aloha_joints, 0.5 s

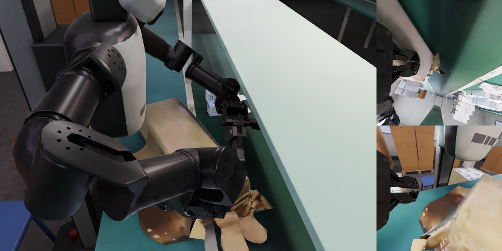R joints -36 -93 58 -130 -45 52 79, 121 -292 194, -59 50 -63, 63 -21 -75, 3. L joints -49 27 -69 -67 143 48 21, 411 -91 90, -3 -84 -54, 21 -53 82, 3. Camera 181 -809 818, 6 81 -58, 100 -7 0
[-0.857, 0.473, -1.200, -1.163, 2.493, 0.830, 0.368, 0.03, -0.636, -1.623, 1.015, -2.265, -0.778, 0.908, 1.373, 0.03]

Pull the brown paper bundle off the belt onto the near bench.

[-0.845, 0.460, -1.222, -1.184, 2.491, 0.870, 0.372, 0.04, -0.636, -1.623, 1.015, -2.265, -0.778, 0.908, 1.373, 0.04]
